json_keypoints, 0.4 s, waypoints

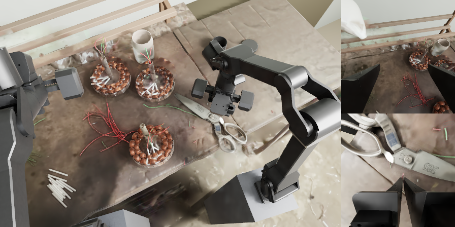R 298 -199 31, -3 0 -100, 56 83 -2, 1. L 357 258 287, 78 1 -63, 0 -100 -1, 86. Camera -15 56 763, 41 -11 -91, -28 -96 0
{"right": {"points": [302.4, -199.5, 151.4, 292.5, -207.8, 31.6, 304.3, -190.3, 31.3]}, "left": {"points": [264.2, 256.5, 362.4, 357.3, 204.9, 285.9, 357.1, 310.6, 287.4]}}

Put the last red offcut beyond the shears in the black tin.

{"right": {"points": [356.3, -226.9, 188.9, 341.0, -226.4, 69.4, 357.0, -214.4, 69.1]}, "left": {"points": [264.0, 256.5, 362.3, 357.3, 205.1, 285.9, 356.9, 310.7, 287.4]}}
